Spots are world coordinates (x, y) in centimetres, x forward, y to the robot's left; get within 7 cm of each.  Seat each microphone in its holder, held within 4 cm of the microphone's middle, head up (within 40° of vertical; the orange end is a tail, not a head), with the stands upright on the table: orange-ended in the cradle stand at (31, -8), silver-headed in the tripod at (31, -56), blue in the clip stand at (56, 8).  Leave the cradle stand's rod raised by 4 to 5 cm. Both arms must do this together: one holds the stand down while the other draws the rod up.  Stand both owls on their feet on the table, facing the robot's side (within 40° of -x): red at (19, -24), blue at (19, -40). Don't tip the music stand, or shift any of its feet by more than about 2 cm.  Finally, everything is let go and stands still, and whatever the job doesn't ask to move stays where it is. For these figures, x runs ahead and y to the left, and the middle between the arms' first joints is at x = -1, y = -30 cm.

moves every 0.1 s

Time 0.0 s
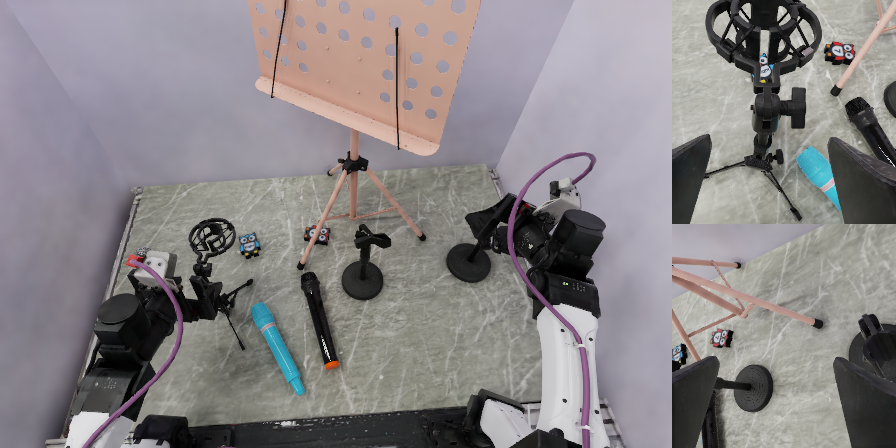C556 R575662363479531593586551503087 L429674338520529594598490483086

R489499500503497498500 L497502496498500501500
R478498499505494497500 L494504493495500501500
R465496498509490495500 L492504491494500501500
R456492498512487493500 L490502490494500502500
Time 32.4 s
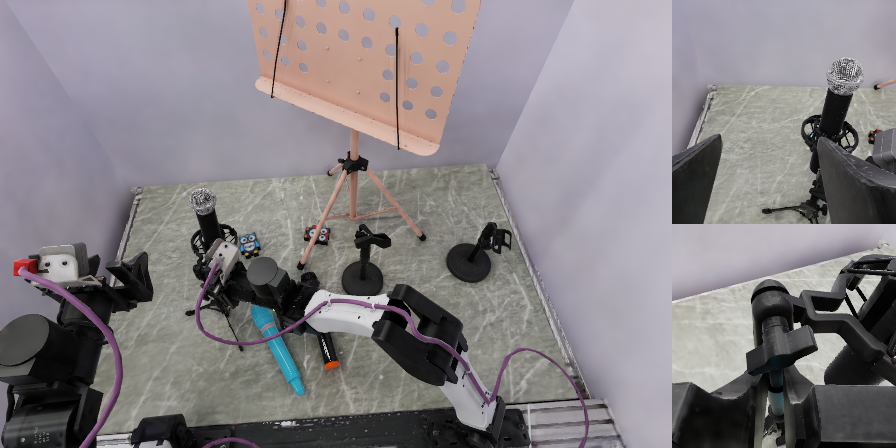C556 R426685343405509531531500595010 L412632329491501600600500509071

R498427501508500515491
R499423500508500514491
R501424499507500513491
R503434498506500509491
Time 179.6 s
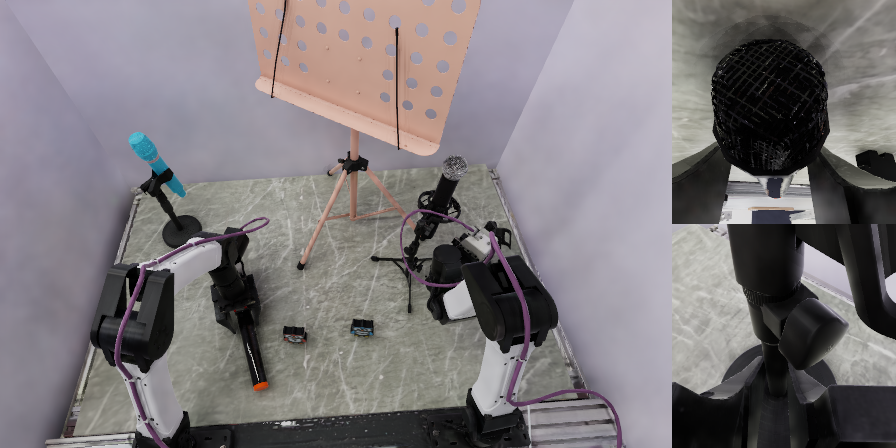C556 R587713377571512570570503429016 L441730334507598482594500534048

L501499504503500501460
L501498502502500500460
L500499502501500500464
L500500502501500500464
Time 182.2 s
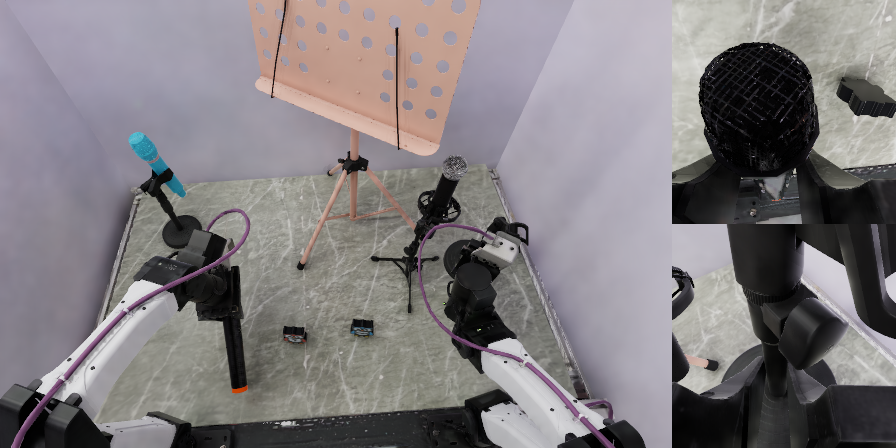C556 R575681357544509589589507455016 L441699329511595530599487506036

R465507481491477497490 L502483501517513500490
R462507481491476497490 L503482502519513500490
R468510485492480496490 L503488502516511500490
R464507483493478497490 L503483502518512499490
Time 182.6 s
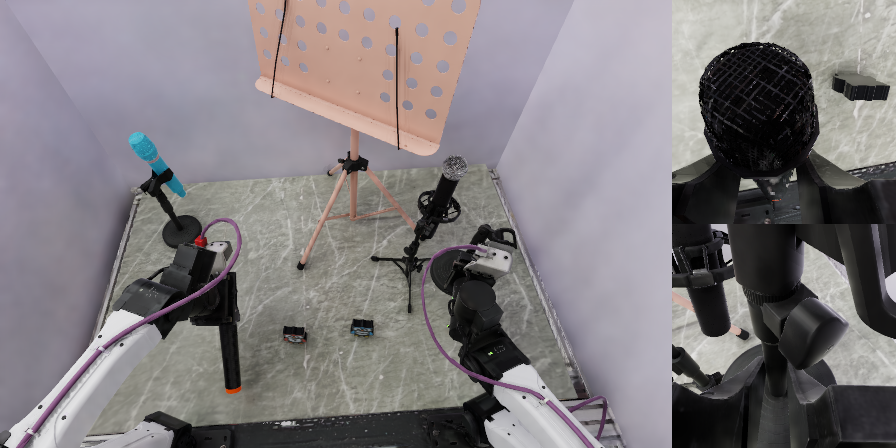C556 R566679351526511596596506474016 L441693327515589544599486494036

R462507484493476497490 L504479504520513499490
R456506482493473497490 L504477503523515499490
R451502481495470498490 L505473502526516499490
R449500484496470498490 L506471503527516499490
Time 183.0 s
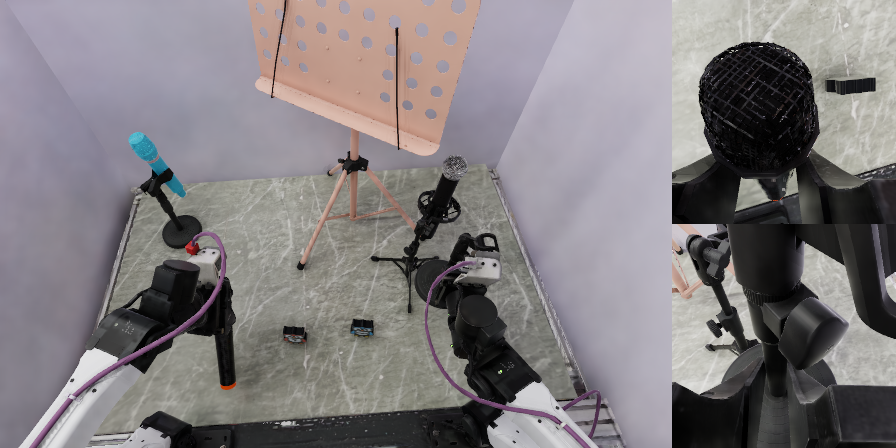C556 R555679345502514599600505497016 L441686324522578559597488480036

R448499487496470498490 L507471504527515500490
R446497491496469498490 L508471505526515500490
R444492494498469499490 L508472505526514500490
R442486498500469500490 L507475506523512500490
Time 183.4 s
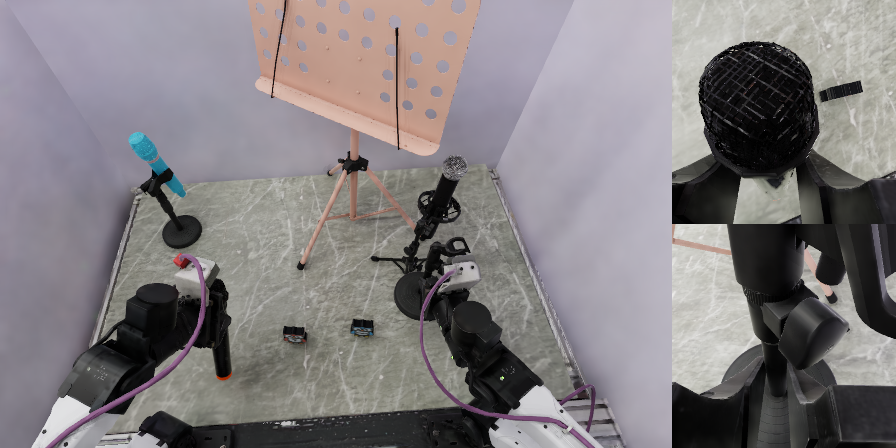C556 R542682341477521595597503523016 L441679322530562572594494467036

R439481501502469501490 L508478507520511500490
R451477503504476502490 L508482509515508500490
R450472505506476504490 L508488511510506500490
R448468507508475505490 L509492511507505500490
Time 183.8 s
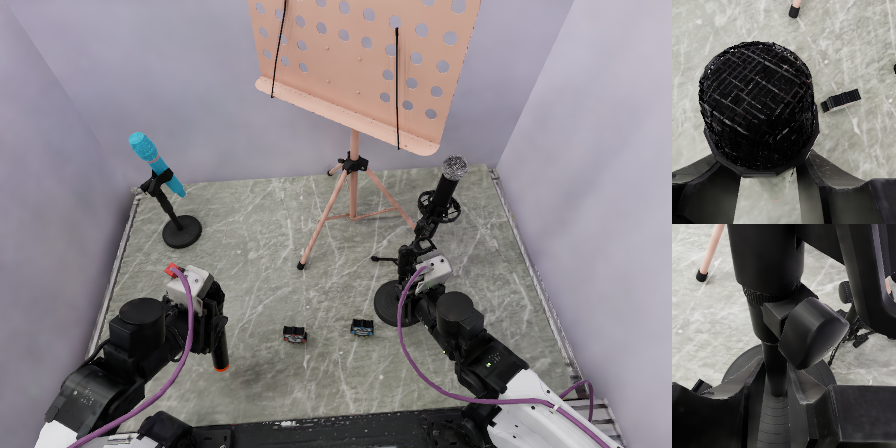C556 R530686340458529586590503543016 L441675321533554578593499462036

R453464508509478506490 L508493510505504500490
R448462510510477507490 L508492510505504499490
R445463509510475507490 L508493509505504499490
R451463509510478507490 L508493509504503499490
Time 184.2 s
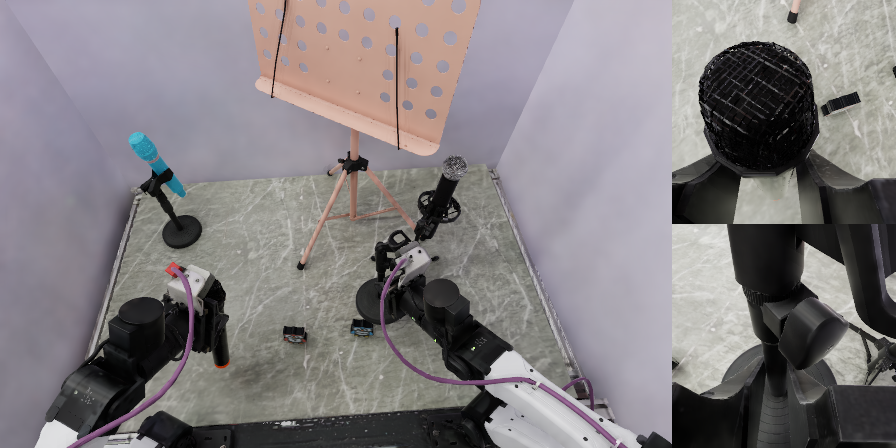C556 R519685342443530577581504558016 L442674322534552578592500460036

R447464509510476507490 L506495507503503499490
R445463509510475508490 L504498505
R449463509510477508490 L502499502
R446463509510475508490
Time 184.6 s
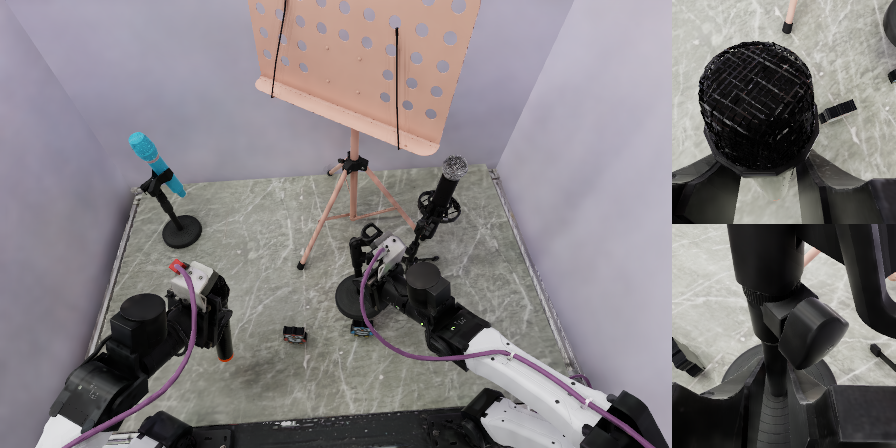C556 R508684344430530565570506572016 L443673324537550579591500458036

R445464508510474508490
R450464507510476507490
R447466507510474507490
R446468506509473507490
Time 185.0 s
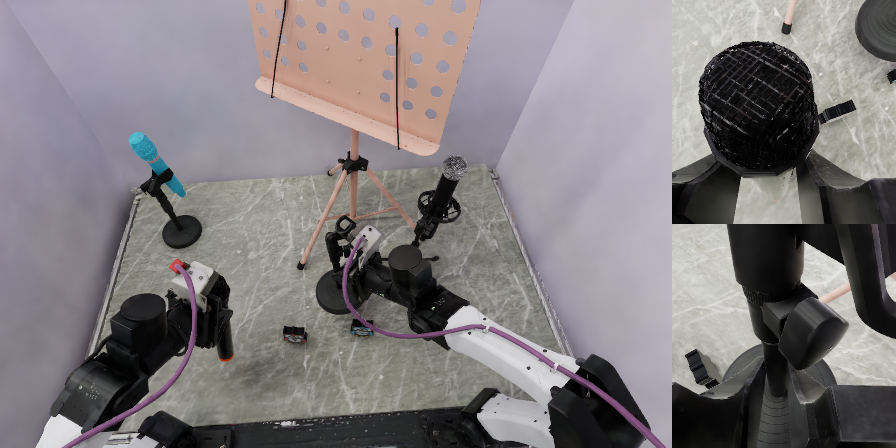C556 R496682347419528552556507583016 L444673324537550578590500457036

R451470505509475507490
R448473505508474507490
R447476503508472507490
R453476502508475506490
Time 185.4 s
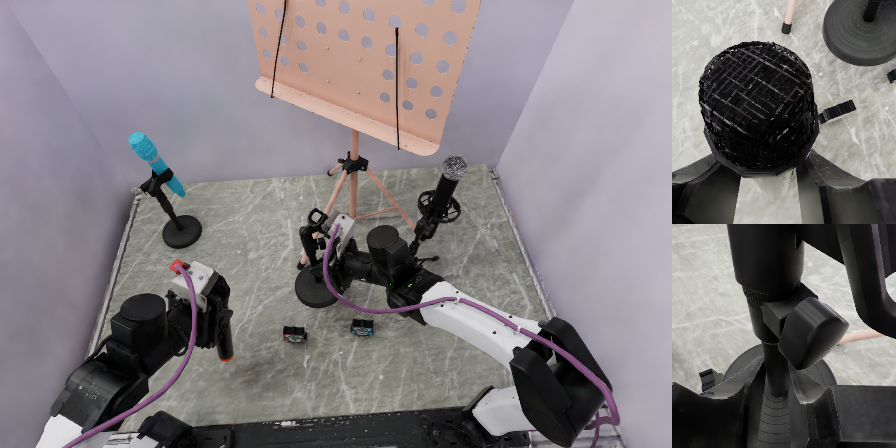C556 R483681350411527536539508592016 L444673324537550578590500457036

R451479502508473506490
R451482499507472506490
R457482498506475506490
R456489496505473506490
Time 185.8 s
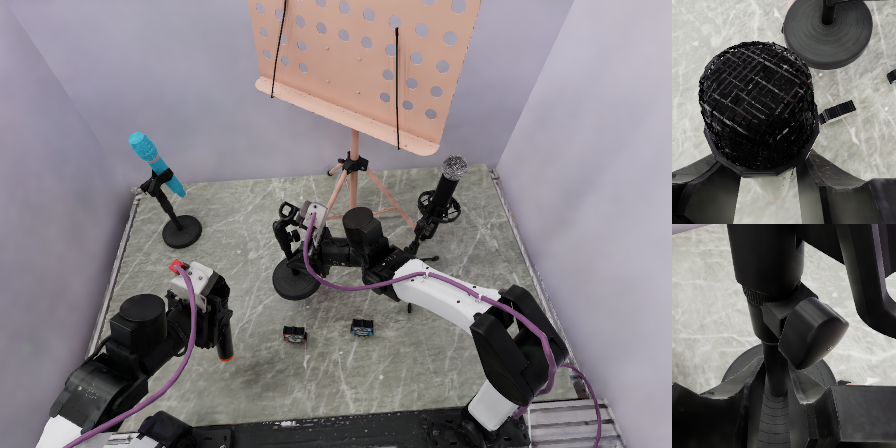C556 R471681353405524520522507597016 L444673323537550579590500457036

R456494493504471505490
R462493493504475505490
R460497492503473504490
R461501488502471504490
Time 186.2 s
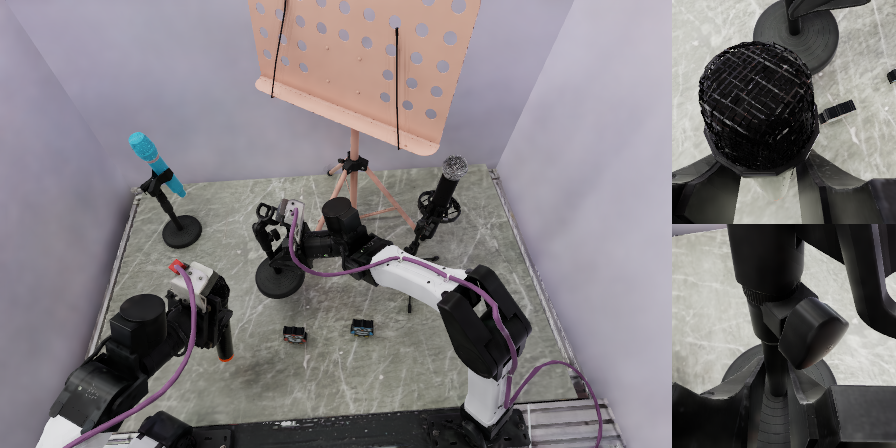C556 R460683355403522503504506600016 L443673323537550578590500457036

R466498488501474504490
R464503488501473504490
R465508483500472503490
R470504484500474503490
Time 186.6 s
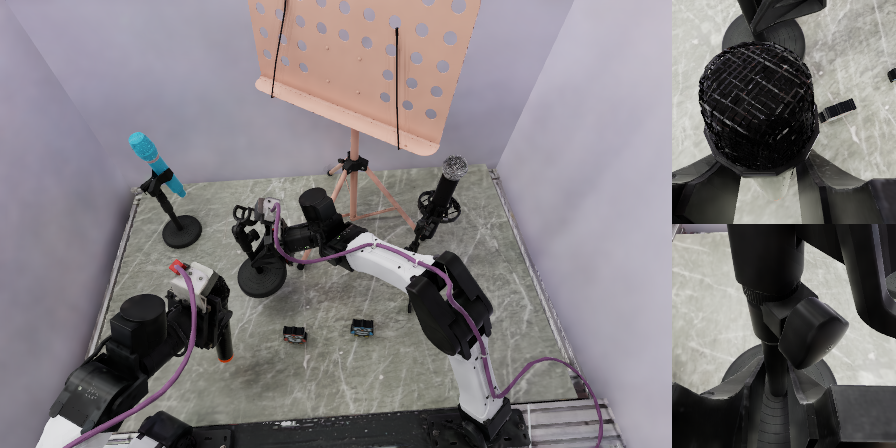C556 R449686356403520485486505599016 L443674323537550578590500457036

R468510483500473504490
R470514479498471503490
R473510481498474503490
R473517478498473504490
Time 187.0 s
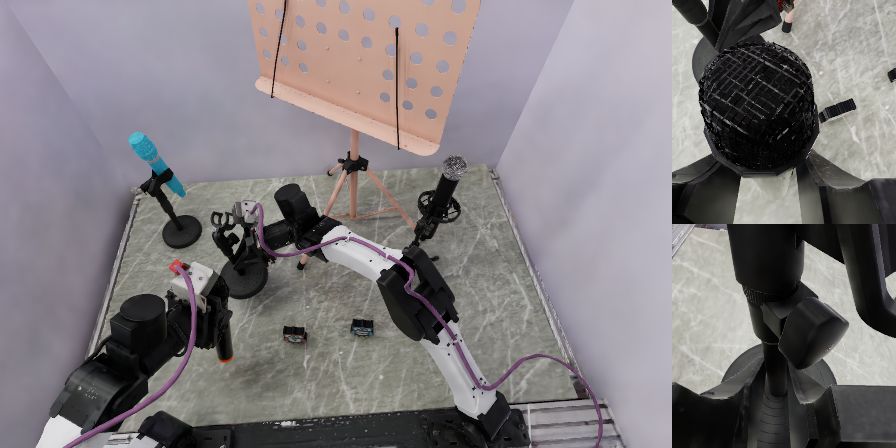C556 R438691356407519469469502595016 L443674323537550578590500457036

R477521472496472503490
R480517473496474504490
R483522471496475504490
R489525468494477503490
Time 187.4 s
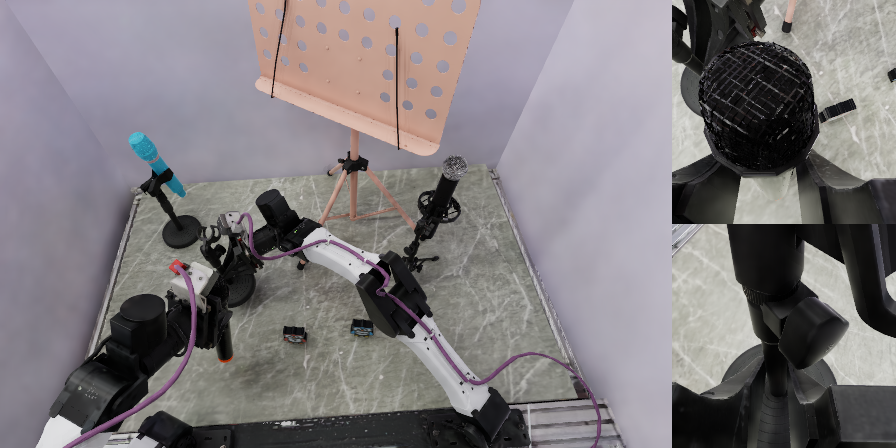C556 R430700354412518455454501589016 L443674323537550578590500457036

R494516471494479503490
R499515475495483503490
R504512477495485502490
R506508479495487503490
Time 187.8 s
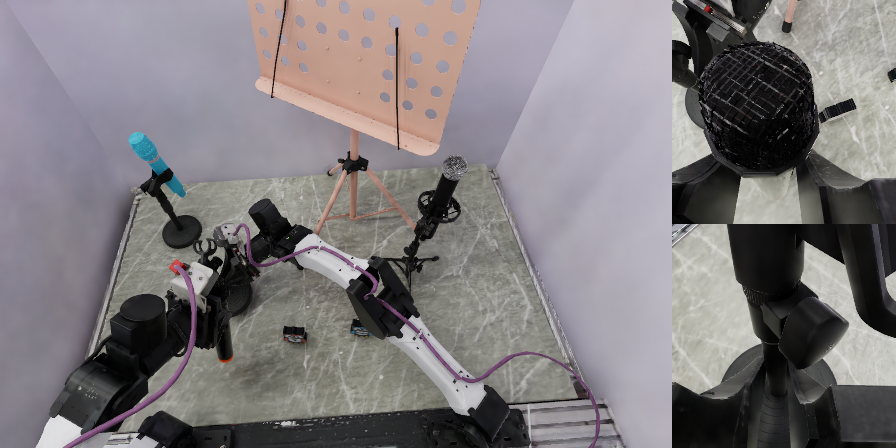C556 R427708351416517449448501585016 L443674323537550578590500457036

R506506481495488503490
R506506482495489503490
R505505482495489503490
R505506482495489503490
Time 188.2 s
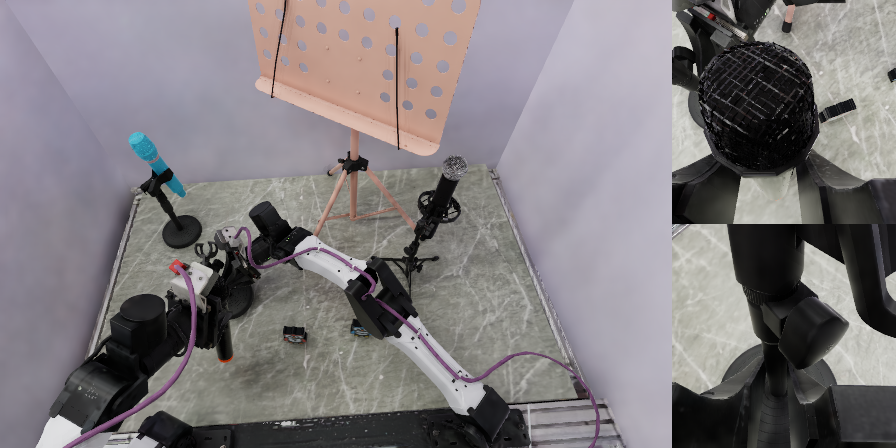C556 R427710351416518448447501585016 L443674323537550578590500457036

R506507482494490503490
R506507482495490503490
R505505482495490504490
R506504482494490502490
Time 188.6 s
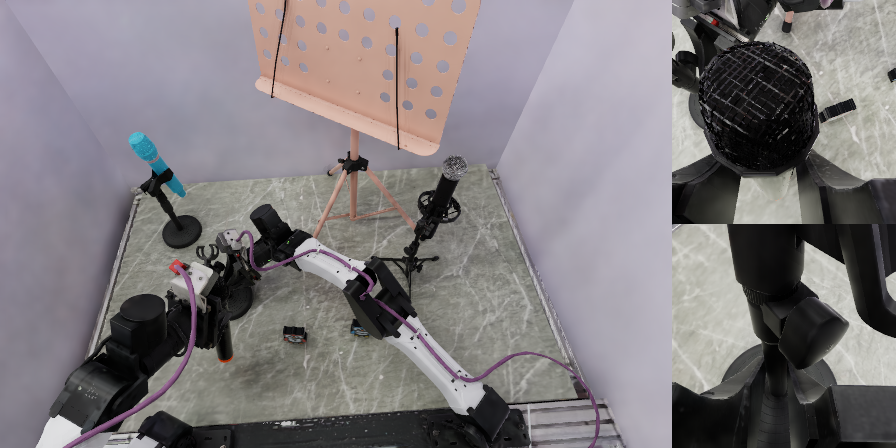C556 R427712351417516447446498584016 L443674323537550578590500457036

R506505482493491501490
R507505482493491500490
R507505482493491500490
R507505482492491499490
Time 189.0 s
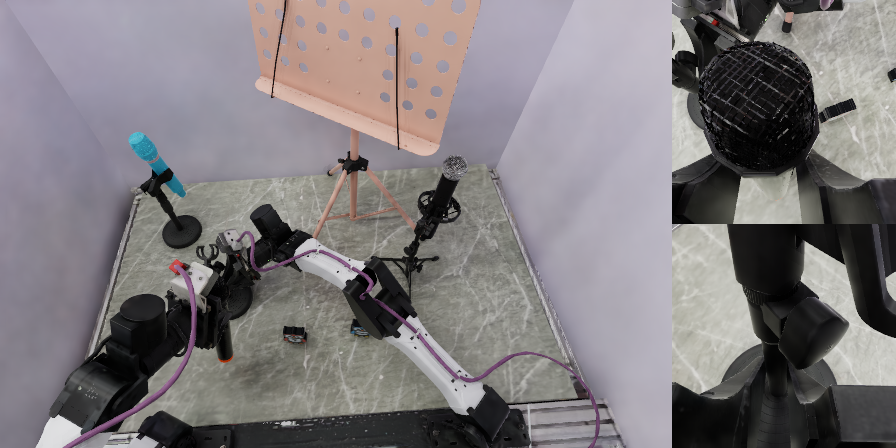C556 R427712351417516447446497584016 L443674323537550578590500457036

R507505482492491499490
R507504482492491499490
R506504484493492499490
R505503488495494499490
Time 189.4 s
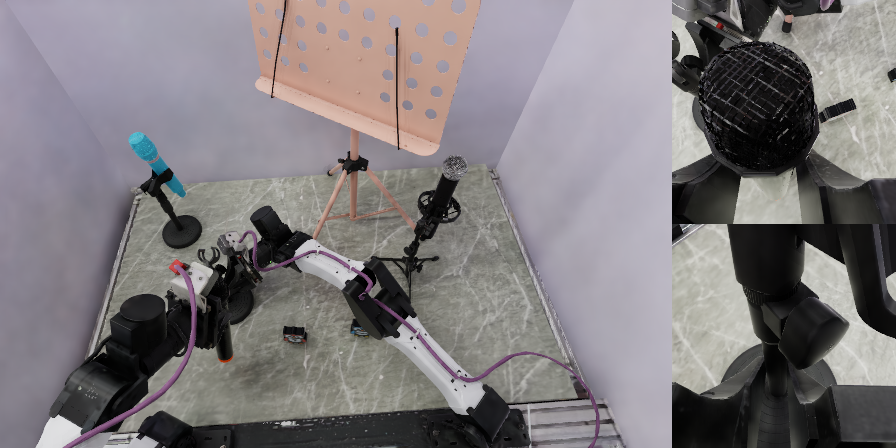C556 R428713348420513442442501581016 L443674323537550578590500457036

R503502492497496499490
R501501496
hold
hold
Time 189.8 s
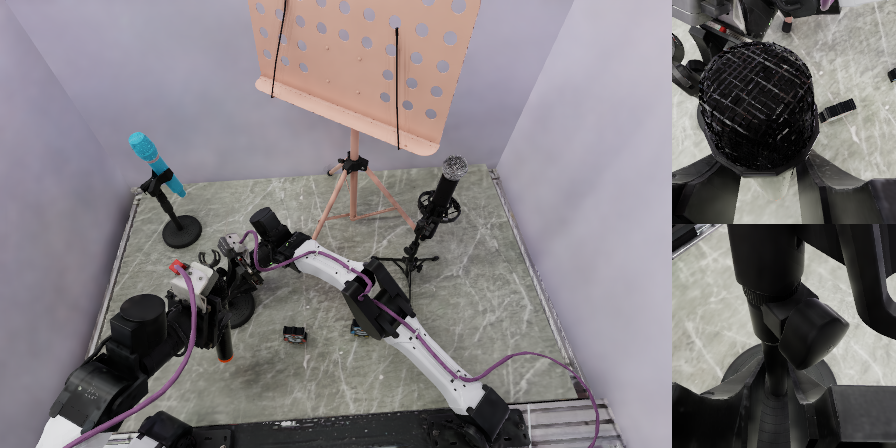C556 R429713347422512439439503579016 L443674323537550578590500457036

hold
hold
hold
L499494500504501500490
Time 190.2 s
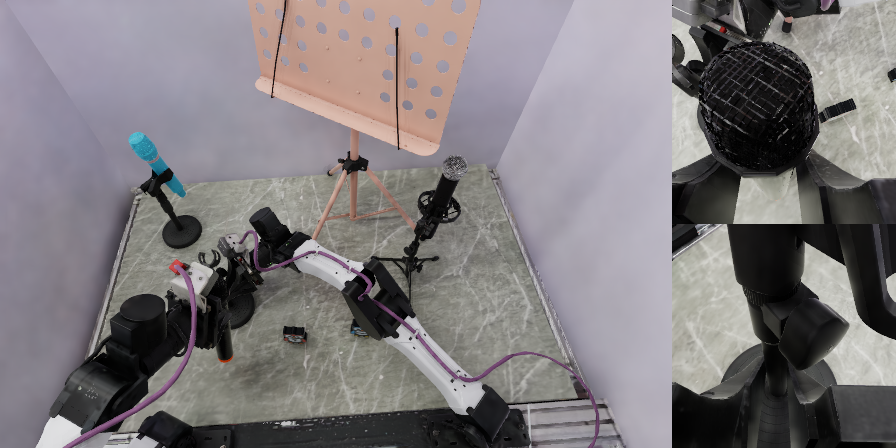C556 R429713347422512439439503579016 L443674323537550578591500457036

L498489500508503499490
L497480500514506498490
L497472501519509498490
L500465502524513498490
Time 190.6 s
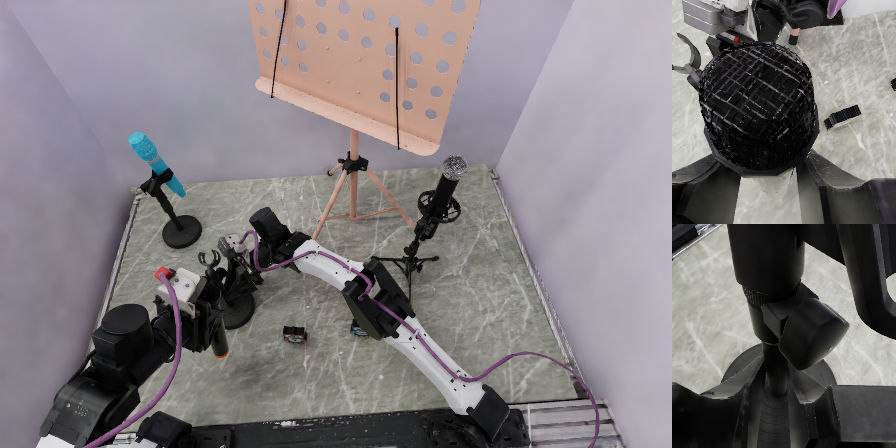C556 R429713347422512439439503579016 L440670323538541583590503457036

L504461501527515498490
L506459499528517499490
L508457497529518500490
L509455495530518501490
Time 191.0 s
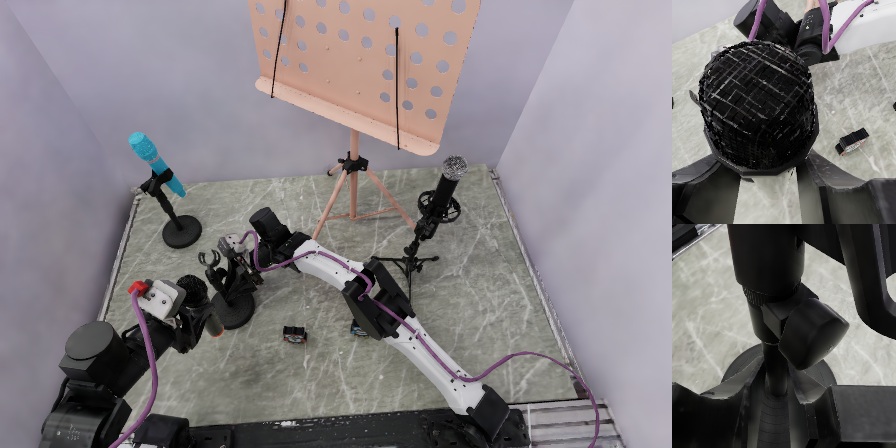C556 R429713347422512439439503579016 L438661323544521587587512453036

L510454493531518503490
L511453491531519504490
L510453490531519506490
L509458492530518508490
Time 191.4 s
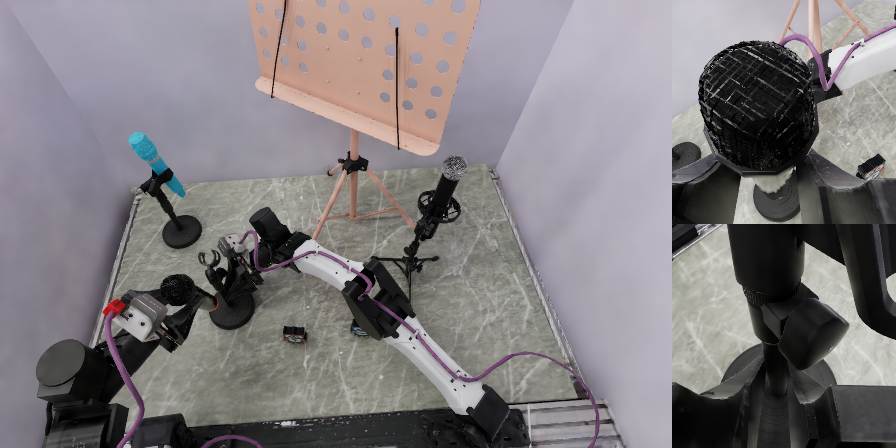C556 R429713347422512439439503579016 L437650322552500586583526450036

L509463492529517510490
L509470494526516511490
L507476497524514511490
L506482500520512510490
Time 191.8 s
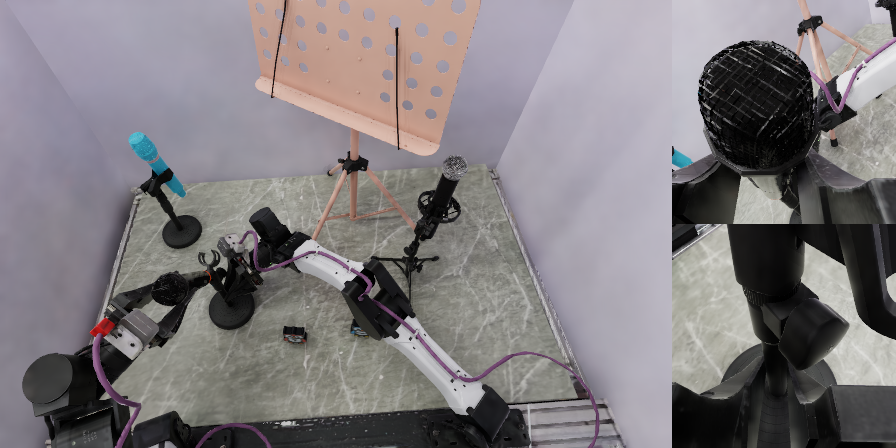C556 R429713347422513439439503579016 L437643322561487578574545450036

L505488503516510509490
L503493506512507507490
L500497507510505506490
L499502508508504504490
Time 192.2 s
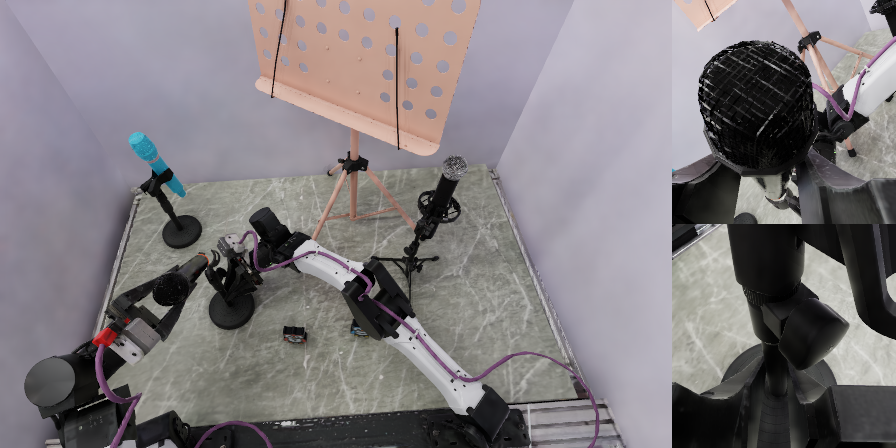C556 R429713347422513439439503579016 L437641323567482572567557452036

L498505509506503504490
L498509510504502502490
L498510510502501501490
L498511509
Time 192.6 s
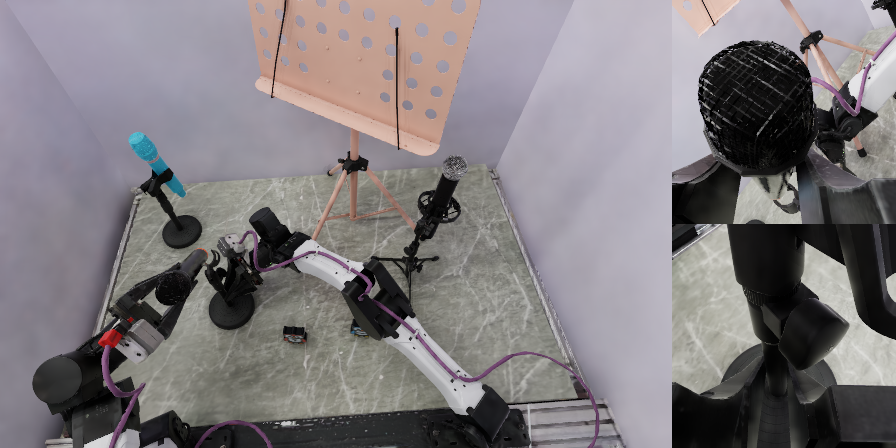C556 R429713347422513439439503579016 L436644325568481570565561454036

L499511508
L499510508
L499511508
L498511509
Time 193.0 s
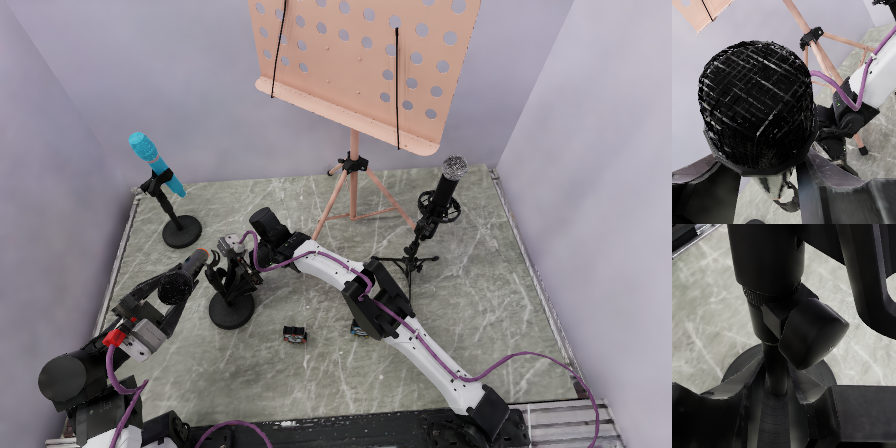C556 R429713347422513439439503579016 L436646326568481570565561454036

L498511509
L499508507
L500505506
L500503505
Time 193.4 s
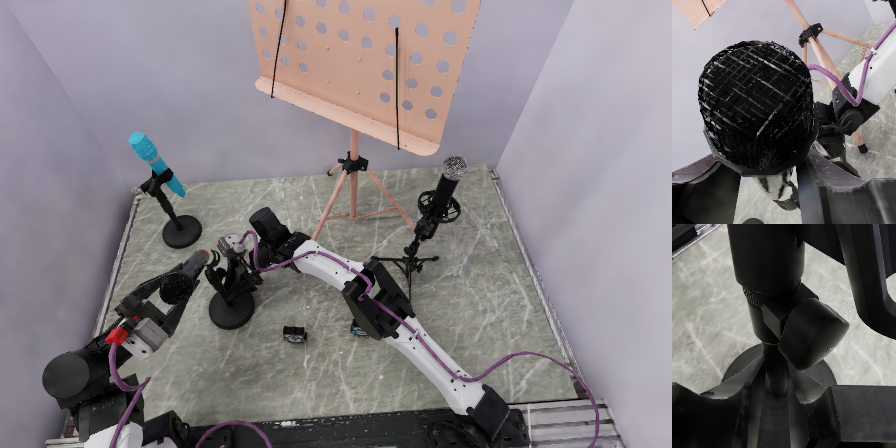C556 R429713347422513439439503579016 L436648327569481570564561454036

L500503505
L499503505
L499503505
L499503505
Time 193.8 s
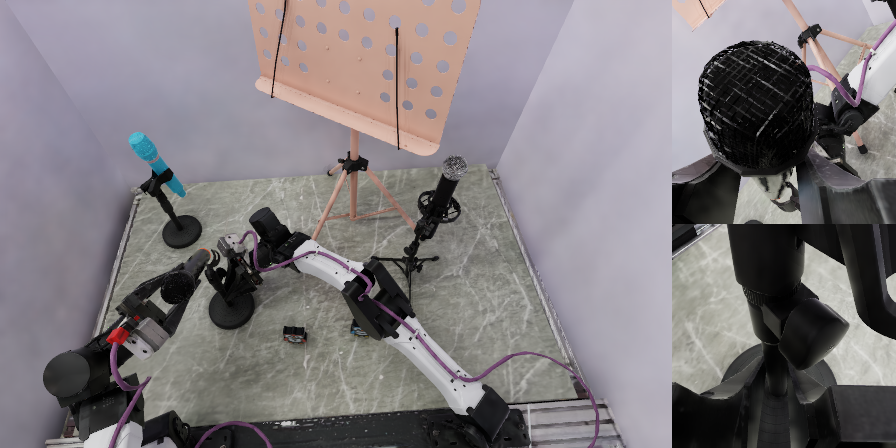C556 R429713347422513439439503579016 L436648327569481570564561453036

L498502504
L498502502
L499501501
hold
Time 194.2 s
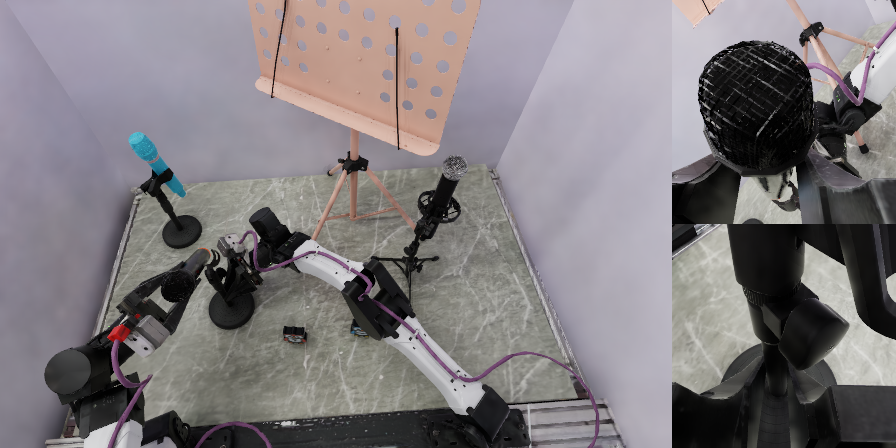C556 R429713347422513439439503579016 L436648328568481571565560454036

hold
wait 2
L500502500
L500504501500501499490
L500506502
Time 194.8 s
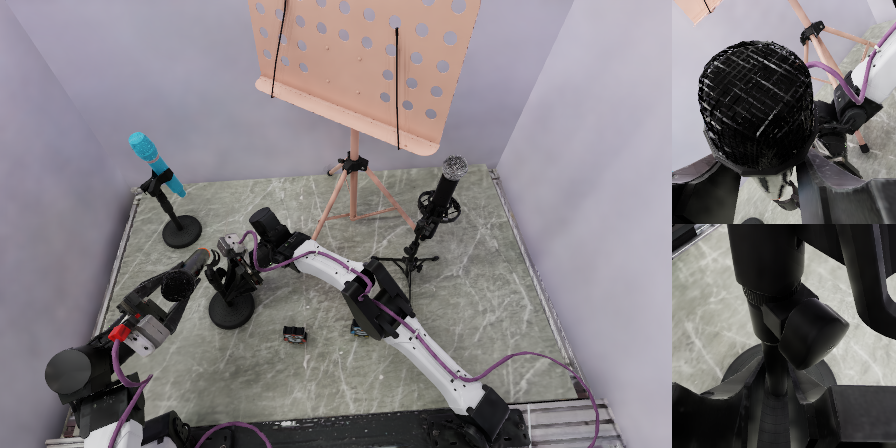C556 R429713347421513439439503579016 L435649329568481571565560454036

L500509504
L500511504499501499490
L500513504497501498490
L501513502496502497490
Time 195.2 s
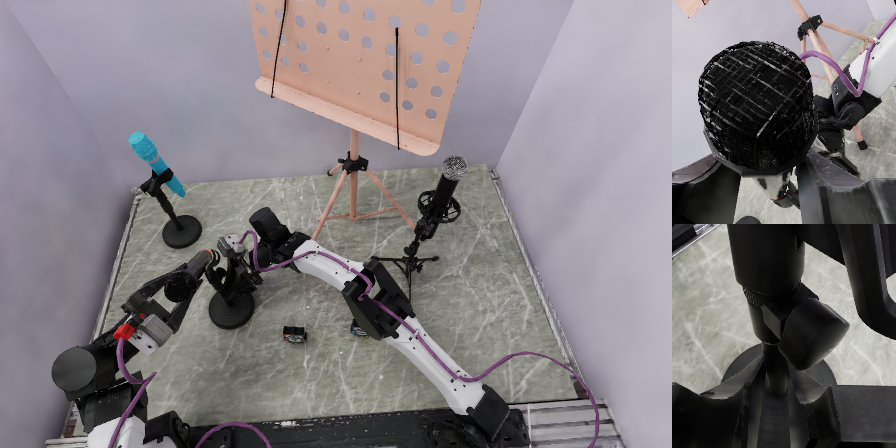C556 R429713347421513439439503579016 L435653330568481571565559453037

L502514501494502497490
L501507503492502496490
L501502505489503496490
L500498509485503495490
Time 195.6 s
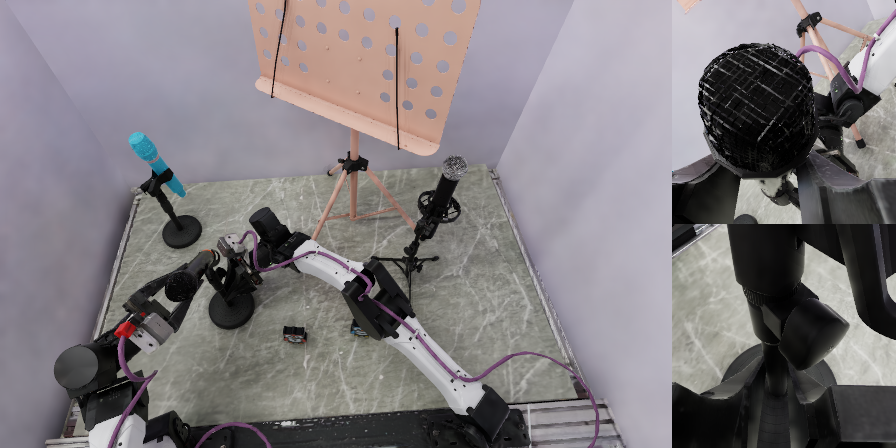C556 R429713347421513440439503579016 L435653331568482571566558452037

L499494513481503495490
L499492514481503495490
L499492515482502496490
L499495515484502497490
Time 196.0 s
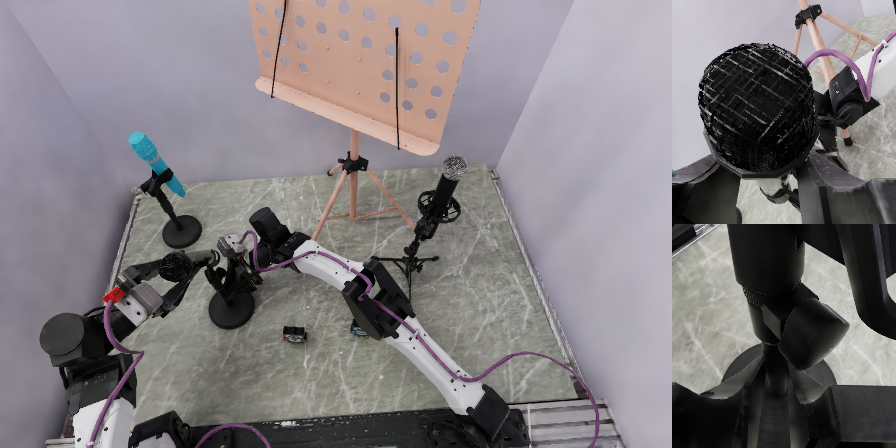C556 R429713347421513440439503579016 L433650336567490573568546443037

L498497515486501497490
L498503513488500498490
L498507511491500498490
L498509508493500499490
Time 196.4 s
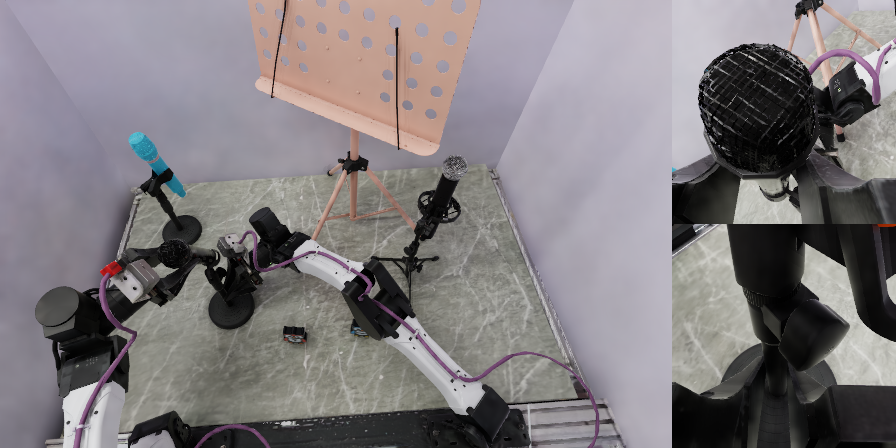C556 R429713347421513440440503580016 L432650340567495574569539439037

L498510507493500499490
L498508506494500499490
L498510505494499499490
L498512505495499499490
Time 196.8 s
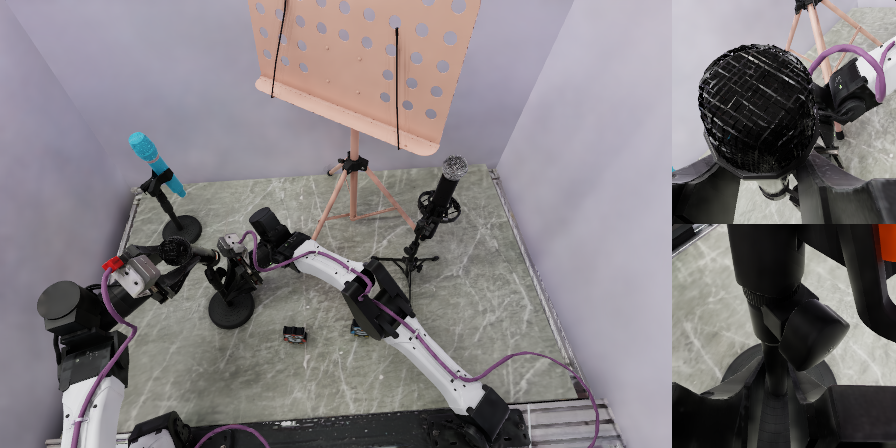C556 R429713347421513440440503580016 L432651342567497574569537439037

L498513505495499499490
L498514505495499499490
L497513504495499499490
L497512503495499499490
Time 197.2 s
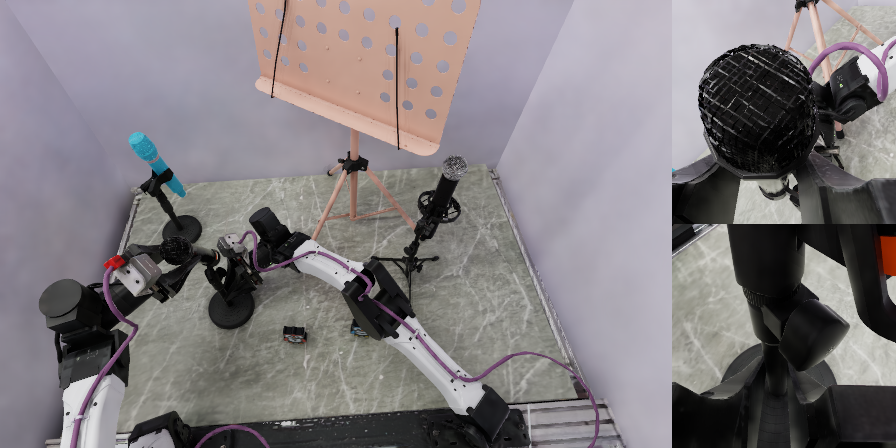C556 R429713347421513440440503580016 L432652342567497574569537438037

L498511502496499499490
L499511502496500499490
L499511502496500498490
L498511502496500499490
L499510502496500499490
L500508500496500499490
L500507500496500499490
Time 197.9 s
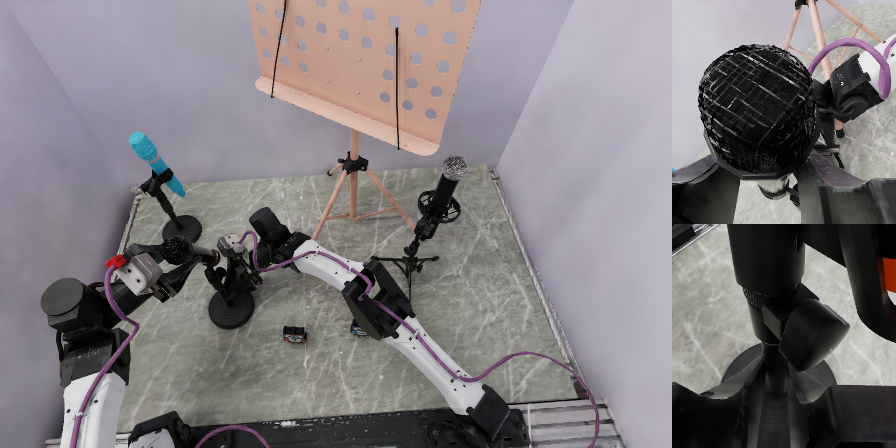C556 R429713347421513440440503580016 L432653343567498574569537438037

L500507500496500499490
L499517500491503499490
L498527501485506499490
L497528503485509502490
L497525504486510503490
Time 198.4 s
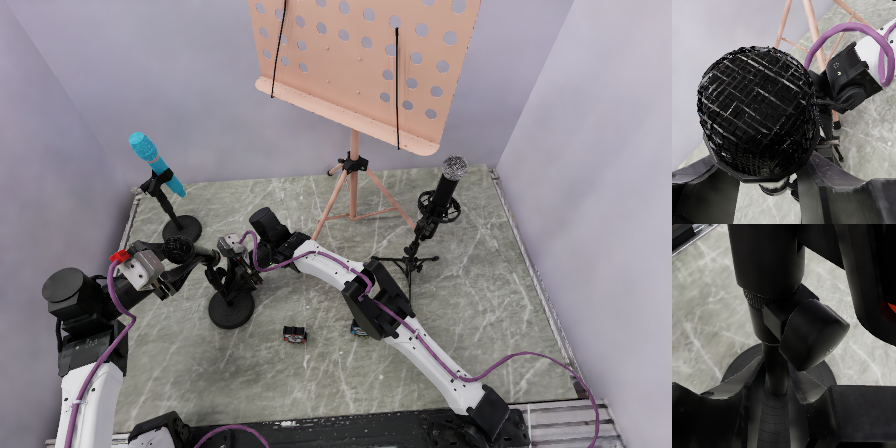C556 R429713347421513440440503580016 L431656345571503570565536433037

L496527503487508503490
L495530503488506503490
L495532503489502501490
L494534503489500499490
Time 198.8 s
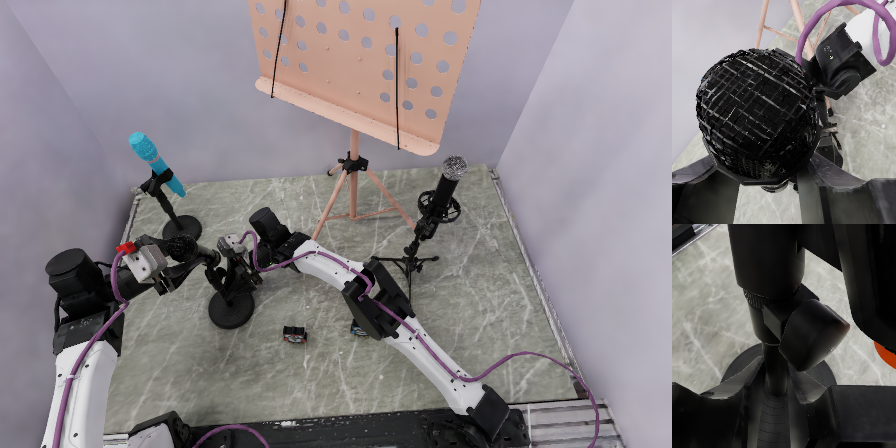C556 R429713347421513440440503580016 L431661347576510564557537427037

L494536503489497498490
L493537503489496498490
L492540504487495497490
L492543506486494496490
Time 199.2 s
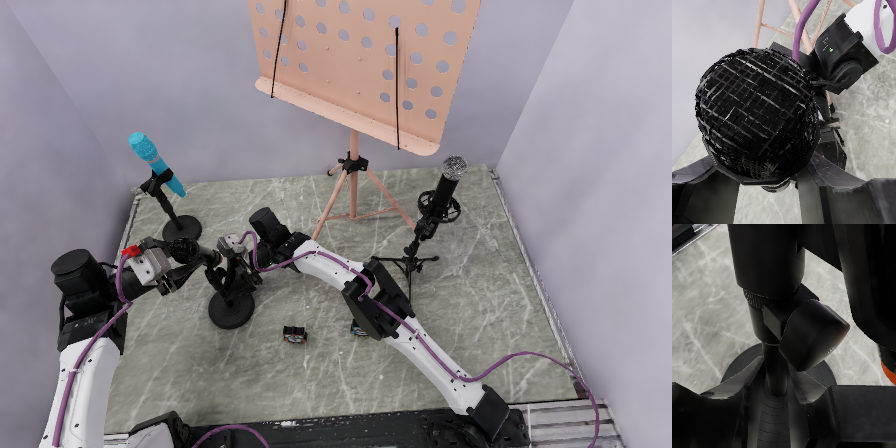C556 R429713347421513440440503580016 L431664348577510563556539426037

L491547506485494496490
L491548507484493496490
L491548506484493496490
L490550507483492497490
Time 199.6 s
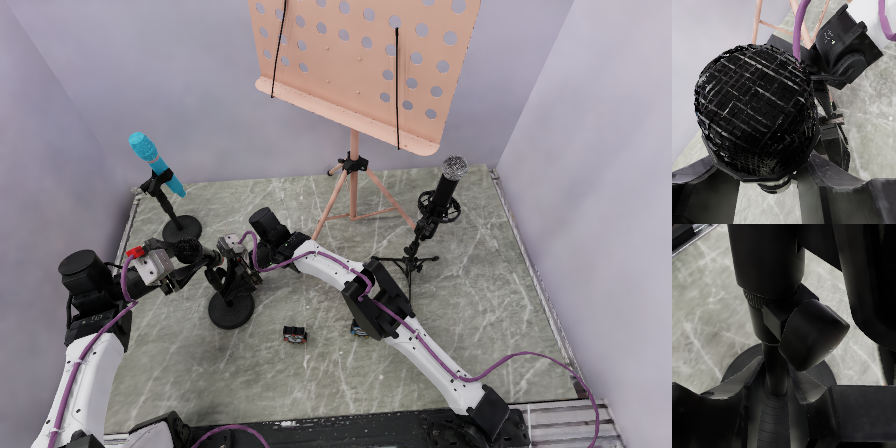C556 R428713347421513440440503580016 L430667350578509562555539426037

L490551507483492497490
L490552507482491497490
L490553506483491497490
L490553506483491497490
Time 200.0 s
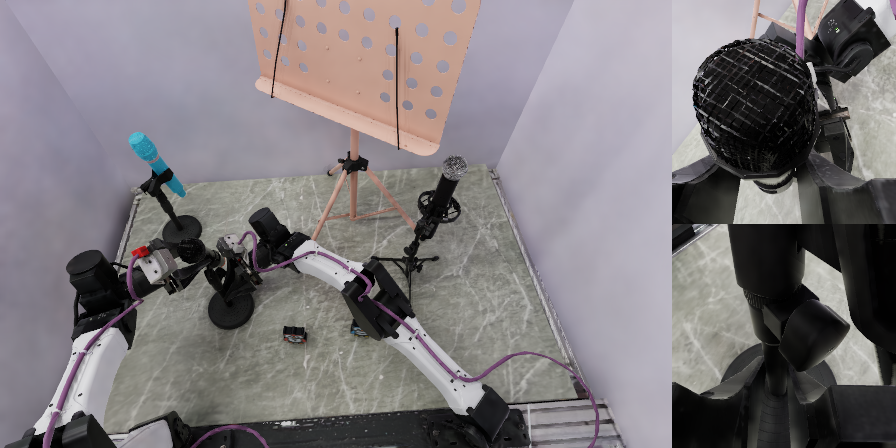C556 R428713347421513440440503580016 L430672353578509562555538426036

L492554503482487494490
L494554500481484491490
L495553498481482490490
L496548497481485490490
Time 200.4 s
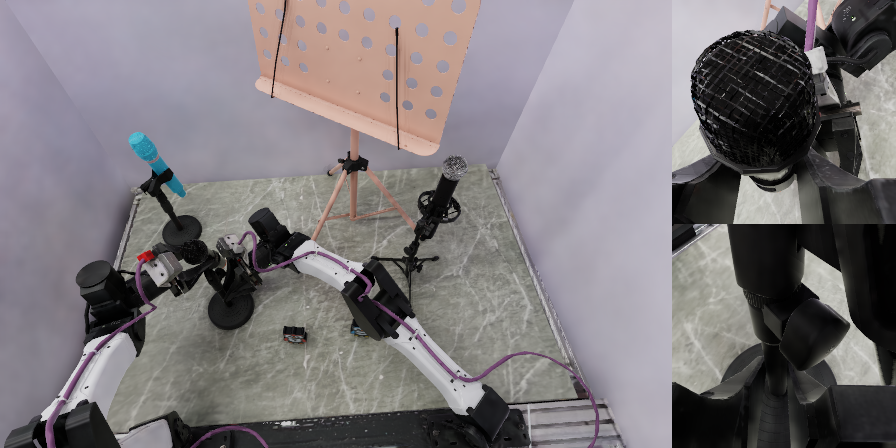C556 R428713346421513440439503579016 L429677354572506569562536431036

L498543495481483489490
L499539493482481488490
L499538492481489491490
L497537492480500495490
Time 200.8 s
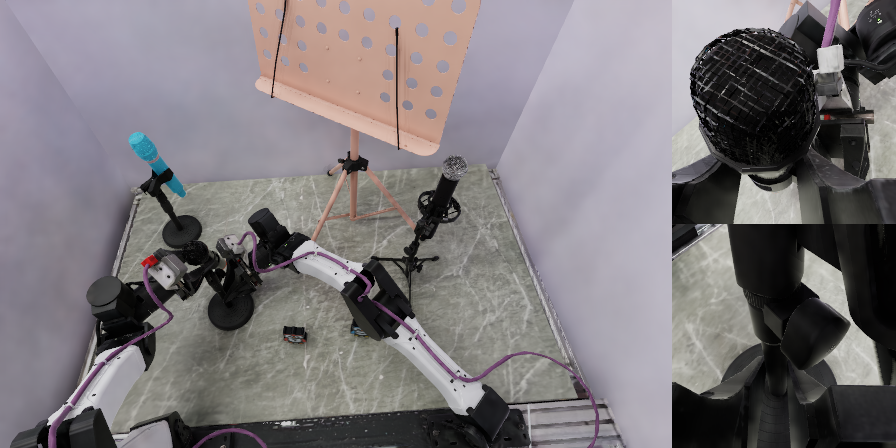C556 R428713346422513439439503579016 L429678355563502577573533440036

L496535495481510501490
L496534496482516505490
L496532495483512504490
L496531493486506503490
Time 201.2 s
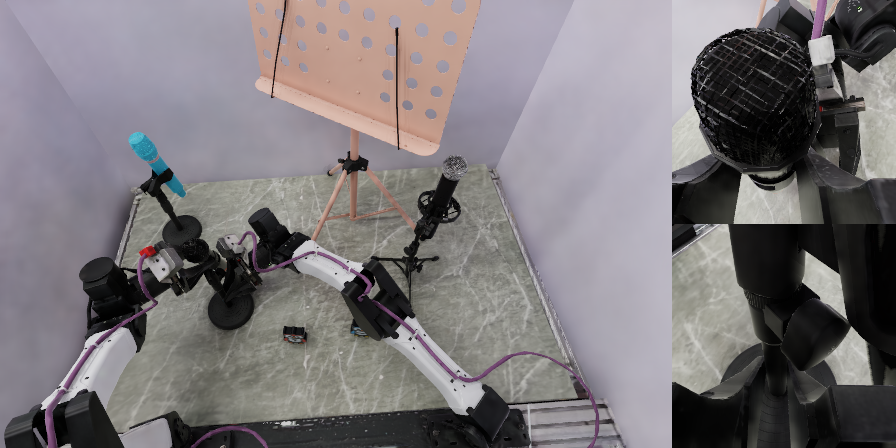C556 R428713346421513439439503579016 L429679356574509567562532428036

L495530493488500502490
L495530493488498500490
L495530494488497500490
L495530494488497500490
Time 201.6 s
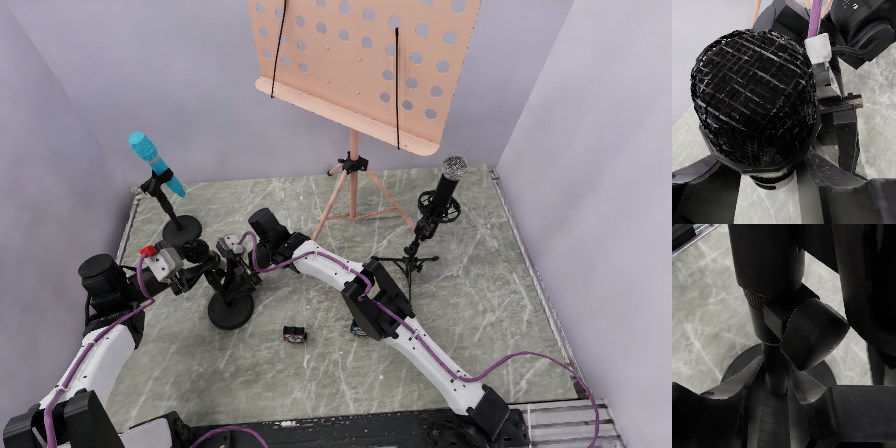C556 R428713346421513439439503579016 L429679356574510566560532427036

L495530494488497500490
L495530494488497500490
L497514496495499500490
L499498498501502501490
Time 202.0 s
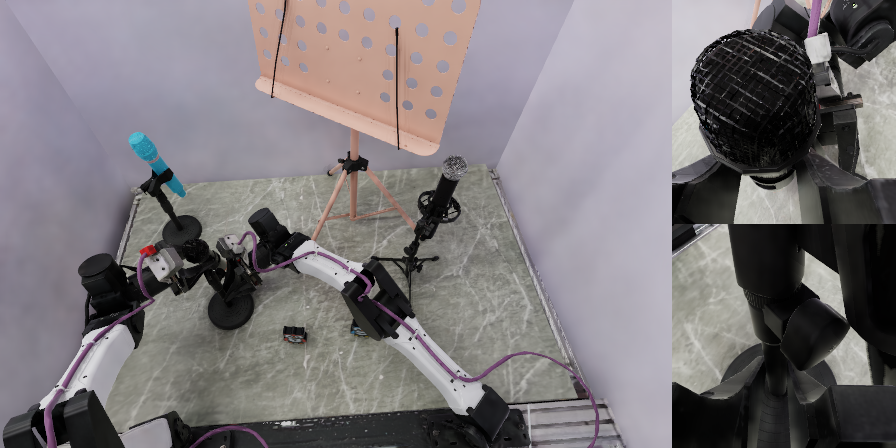C556 R428713346421513439439503579016 L429679356575511566560532427036

L501483498508504502490
L503468498514507503490
L503473499512506502536
L502479500509505502536
L502482500508504501534
L503491497503504500505
